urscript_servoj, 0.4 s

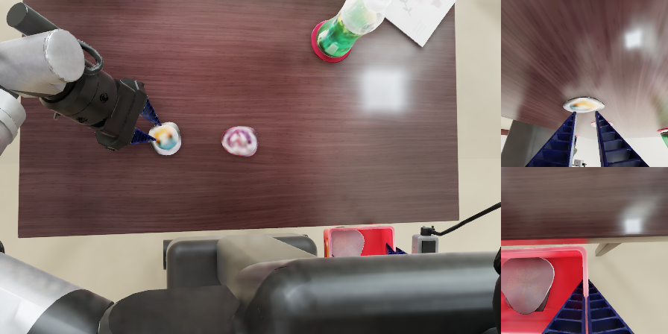R joints 61 -22 18 -114 6 13 -73, 19 -259 -31, 52 1 -85, 1 -100 0, 5. L joints -29 60 -47 -77 104 66 19, 262 238 26, -18 -50 -85, 94 -35 1, 28. Camera 143 212 865, 6 -18 -98, -2 -98 18
servoj([1.0666, -0.3842, 0.3079, -1.9964, 0.1122, 0.2224, -1.2798]) # right
rq_move(244) # right
servoj([-0.5045, 1.0544, -0.8228, -1.3395, 1.8128, 1.1484, 0.3293]) # left
rq_move(187) # left

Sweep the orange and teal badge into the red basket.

rq_move(255) # right
servoj([-0.5164, 1.0383, -0.8190, -1.2734, 1.8271, 1.1726, 0.3663]) # left
rq_move(188) # left
